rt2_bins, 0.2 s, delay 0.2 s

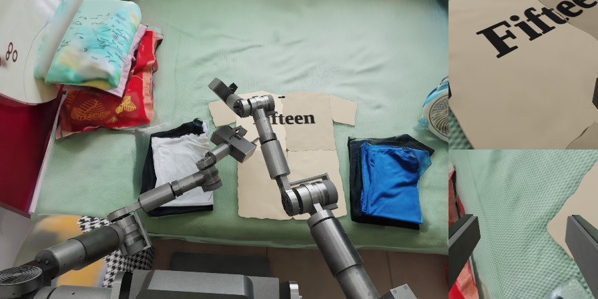R 782 23 162, 68 30 -68, -33 -69 -64, 50. L 646 -94 78, 68 -49 -54, -58 -81 1, 80. Camera 42 -40 1194, 43 3 -90, 6 -100 -1

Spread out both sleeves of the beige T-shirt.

0 128 128 128 128 128 128 94 124 132 136 128 128 128 0
